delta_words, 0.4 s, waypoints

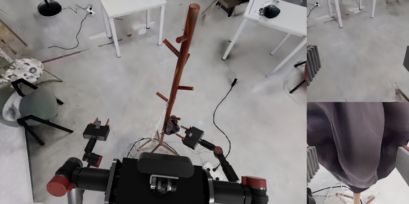R 225 1170 417, -75 34 57, 60 -3 80, 65. L -326 1074 455, 9 40 91, 99 2 -10, 70. Camera 2012, 2 87 49, 100 -3 0

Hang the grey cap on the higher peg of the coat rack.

R left 12 down 5 away 10 tipaway 0 close 23 L tipaway 0
